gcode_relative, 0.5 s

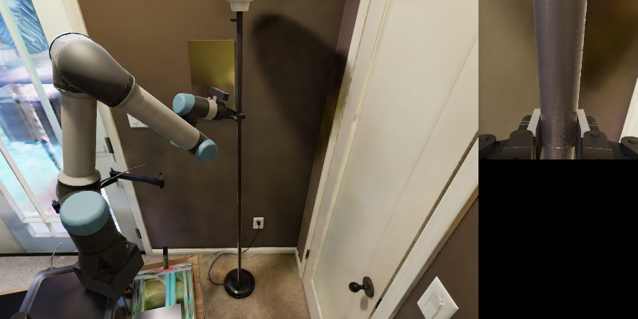R 619 -236 1302, 78 -46 -43, -50 -86 0, 21. Camera -351 -582 1799, 77 28 -58, 34 -94 0

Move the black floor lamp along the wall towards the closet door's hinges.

G91 G1 X-0.1 Y-0.2 Z17.8 A0.0 B0.0 C0.0 S0.0
